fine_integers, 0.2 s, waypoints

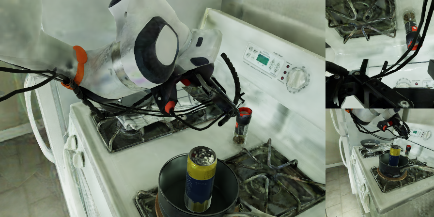R 687 -21 211, 60 -26 -76, 41 91 2, 88. Camera 216 -362 594, 51 63 -58, 78 -63 0
68735,-2127,21069,5243,23787,-1727,8838

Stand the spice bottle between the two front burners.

72037,-673,18478,5085,24311,-1733,8840
